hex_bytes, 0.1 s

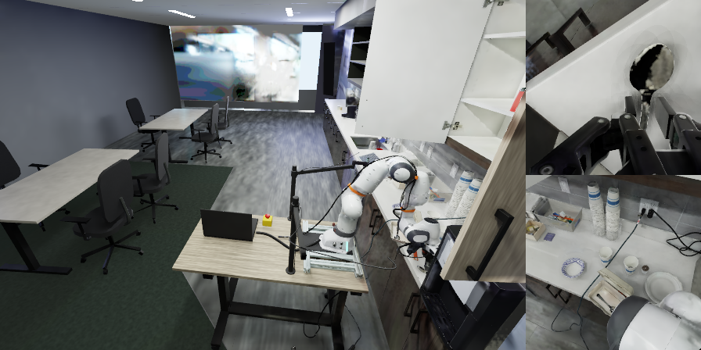R 981 1171 1031, 16 97 -16, 67 1 75, 26. Camera 1191, 0 46 89, 100 0 0

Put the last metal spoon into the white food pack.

8008008007FC7F0802FFF
